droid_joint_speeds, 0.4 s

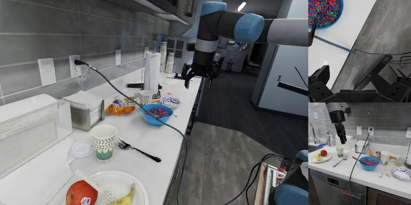R joints -194 -102 103 -98 -101 31, 440 -18 272, 7 -21 -97, -71 -70 10, 85. Camera 204 652 460, 51 -77 -38, -81 -58 10

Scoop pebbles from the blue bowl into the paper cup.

[0.44, 0.48, 0.21, -0.96, -0.49, 0.55, 0.00]
